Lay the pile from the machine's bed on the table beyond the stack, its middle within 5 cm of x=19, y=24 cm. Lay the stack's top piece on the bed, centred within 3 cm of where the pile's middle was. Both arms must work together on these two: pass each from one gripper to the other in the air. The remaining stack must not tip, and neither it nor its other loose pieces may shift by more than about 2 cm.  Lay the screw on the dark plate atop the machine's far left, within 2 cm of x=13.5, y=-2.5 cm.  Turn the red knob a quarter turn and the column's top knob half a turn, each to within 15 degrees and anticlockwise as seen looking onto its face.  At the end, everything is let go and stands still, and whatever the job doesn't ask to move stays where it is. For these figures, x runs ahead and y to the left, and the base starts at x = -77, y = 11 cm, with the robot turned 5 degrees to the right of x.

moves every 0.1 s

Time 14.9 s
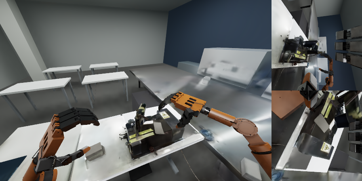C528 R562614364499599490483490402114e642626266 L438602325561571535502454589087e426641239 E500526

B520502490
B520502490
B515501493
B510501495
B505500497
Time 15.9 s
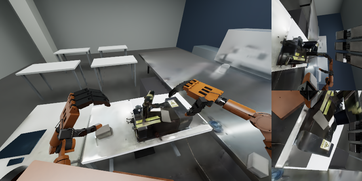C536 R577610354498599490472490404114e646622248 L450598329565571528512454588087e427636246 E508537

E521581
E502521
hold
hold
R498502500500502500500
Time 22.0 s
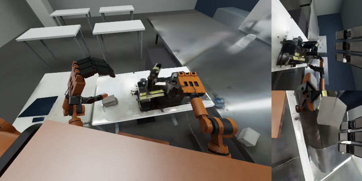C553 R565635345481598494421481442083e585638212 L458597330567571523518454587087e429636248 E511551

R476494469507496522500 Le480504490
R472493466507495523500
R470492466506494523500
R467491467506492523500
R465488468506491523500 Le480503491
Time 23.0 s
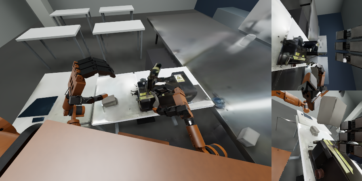C553 R526621313414549486481444420083e597634184 L458598330567571523519455587087e421637244 E511551

R452479480497486521500 Le488501495
R452479485494485520500 Le489501495
R453479489492485519500
R455480493489487518500
R458481496487487517500
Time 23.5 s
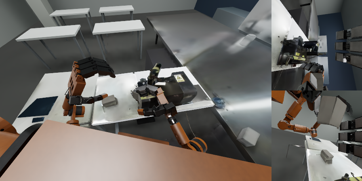C553 R503611307409515461520434428083e595637193 L458598330566571523519455587087e418638243 E511551

R462484499485488517500
R466487502483490517500
R470490505482492516500
R473493507481493516500e477498513
R478494508480494516500e479497510
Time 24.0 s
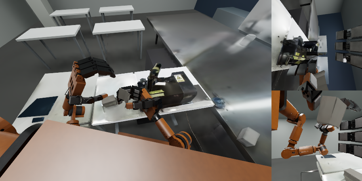C553 R486604308421469447556428459083e583638202 L458598330566571523519455587087e418638243 E511551

R481499509481495514500
R484500509480497515500 L504502497500498500500
R488502511480498515500 L507506494499497500500
R491504511480499515500 L513511489497495500500e507491471
R493506510480500514500 L518515486497493500500e508487461
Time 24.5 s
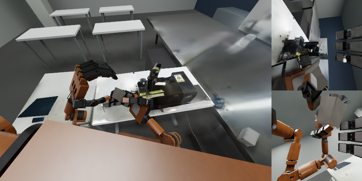C553 R478607314438430463577437490083e568633201 L462601327565572526513456589087e420636235 E511551

R496504507486501510500 L514513488497495500496
R498503505491501506500e495497499 L509508491497498500500
R500502503496501503500e502501502 L505503496e495497489
L502500499e492500495
hold
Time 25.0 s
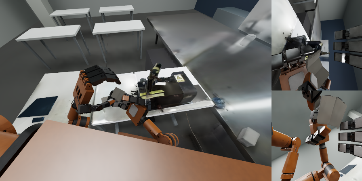C553 R477607316445421473582443496083e564631200 L466604324564573526510459591082e421632226 E511551

hold
hold
L507507499499501499500
L514514498498503497500
L514514501498502498500e492501499
L512513503e487502499
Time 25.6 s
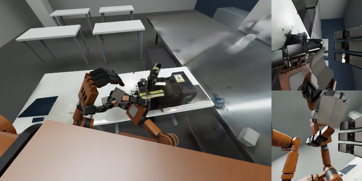C553 R477607316445421473582443496083e564631200 L470609324566572524511460591082e421632226 E511551

L510509502
L507506503
L505503503
L504501503e490502501
L503500502500500500493e487502500
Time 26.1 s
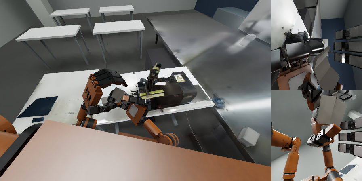C553 R477607316445421473582443496083e564631200 L474611325566571523511460591082e419633227 E511551

L501500501500500500493
L500500501500500500492
L500499501500500500490
L500499501500500500492
L500500500500500500491
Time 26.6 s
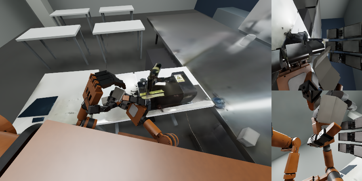C553 R477607316445421473583444496083e564631200 L474611325566571523511460591054e417633227 E511551

hold
hold
hold
hold
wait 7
R500499500500500500512
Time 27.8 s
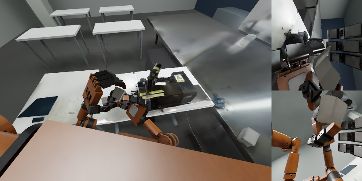C553 R477607316445421473583444496088e564631200 L474611325566571523511460591054e417633227 E511551

R500499500500500500512
hold
hold
hold
hold
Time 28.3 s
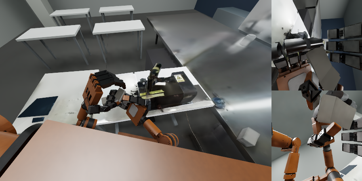C553 R477607316445421473583444496095e564631200 L474611326566571524511460591054e417633227 E511551

hold
R500500500500499500514
R500500500500500500514
hold
hold
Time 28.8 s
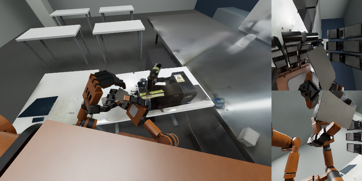C553 R477608316445421473582443496108e564631200 L474611326566571524511460591054e417633227 E511551

hold
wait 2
R501500500500500500506 L499498500
R501501500500500500506 L498497500
R503503501 L495494499
R505504502 L493491497
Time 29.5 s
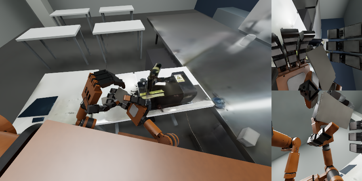C553 R478608316445421473582444496114e565632200 L473609325566571523511460591054e416633227 E511551

R505505502e514507507 L489488496
R506506502e516508508 L487486496
R506507501 L488487496
R505505501 L489489497
R503502501 L494494498
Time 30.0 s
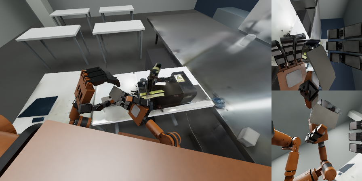C553 R480611317445421473582443496114e570634202 L467603323566571523511460591054e413633225 E511551

L499498500
hold
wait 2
L493505507500500502500
L486510514499499504500
L475520528498498508500
